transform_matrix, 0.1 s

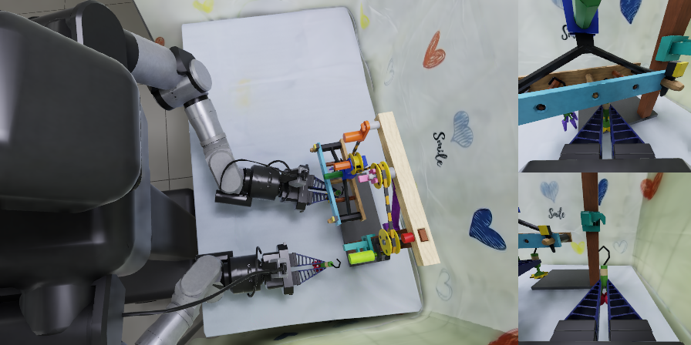R 409 -188 107, 100 1 0, 1 -100 4, 13. L 473 -12 118, 97 -25 -6, -25 -97 1, 13. Camera 254 -169 970, 3 27 -96, 99 -12 0
right matrix: 0.000 0.006 1.000 0.409 0.037 -0.999 0.006 -0.188 0.999 0.037 0.000 0.107; gripper: 0.013
left matrix: 0.058 -0.249 0.967 0.473 0.000 -0.968 -0.249 -0.012 0.998 0.015 -0.056 0.118; gripper: 0.013

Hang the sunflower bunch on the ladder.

right gripper: 0.000
left matrix: 0.059 -0.245 0.968 0.473 0.008 -0.969 -0.246 -0.008 0.998 0.022 -0.055 0.136; gripper: 0.000
